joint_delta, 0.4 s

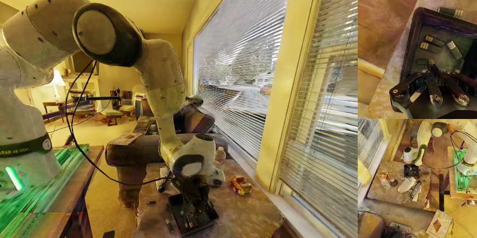R joints -17 63 6 -105 -26 167 -9, 563 -70 46, 1 0 -100, -37 93 0, 10. Camera 357 -489 587, 24 93 -28, 97 -25 2

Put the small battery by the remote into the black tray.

R490527505533502483484490
